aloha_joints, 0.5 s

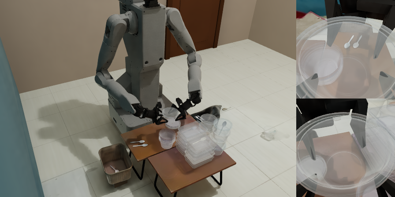R joints 10 -19 10 96 5 -4 60, 447 -76 189, 27 87 -42, 96 -29 0, 78. L joints 10 31 -40 -88 10 3 54, 454 -14 188, 2 -90 -43, -100 -2 1, 85. Torso joints -565. Base. Camera 1662 -852 1338, -73 39 -56, 47 88 0
[0.174, 0.535, -0.698, -1.540, 0.170, 0.048, 0.935, 0.95, 0.176, -0.330, 0.183, 1.671, 0.093, -0.070, 1.054, 0.87, -0.565, 0.000, 0.000, 0.000]

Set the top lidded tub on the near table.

[0.143, 0.479, -0.759, -1.529, 0.112, 0.035, 0.886, 0.92, 0.282, -0.374, 0.119, 1.671, 0.058, 0.026, 1.055, 0.86, -0.565, 0.000, 0.000, 0.000]
